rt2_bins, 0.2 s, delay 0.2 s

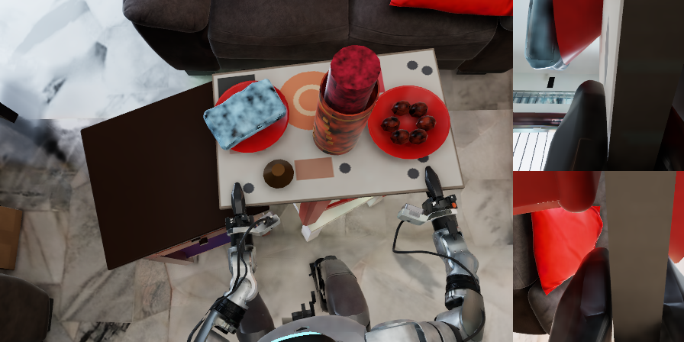R 288 -362 834, 100 -5 -6, 6 0 100, 12. L 360 56 832, 99 -16 -6, -6 1 -100, 12. Camera 145 0 1852, 23 1 -97, -24 -97 -6

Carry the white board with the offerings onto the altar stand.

0 128 128 127 127 129 127 255 128 128 128 129 128 127 255
